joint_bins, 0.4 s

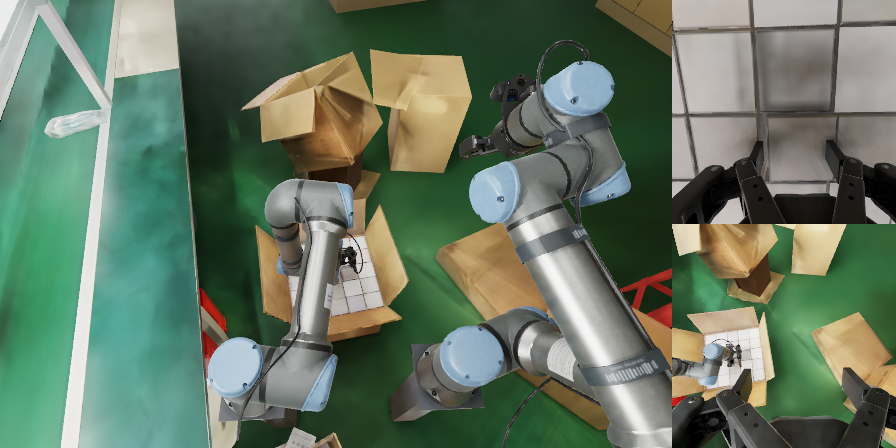R joints -72 -54 -111 -78 81 15, 375 -312 1162, 47 -1 -88, 0 -100 1, 88. L joints -100 -169 -101 1 90 71, 498 31 338, 3 0 -100, -99 -15 -3, 63. Camera -176 49 1725, 56 -3 -83, -5 -100 0

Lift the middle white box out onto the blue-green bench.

128 128 128 128 128 128 255 127 128 127 128 128 127 182
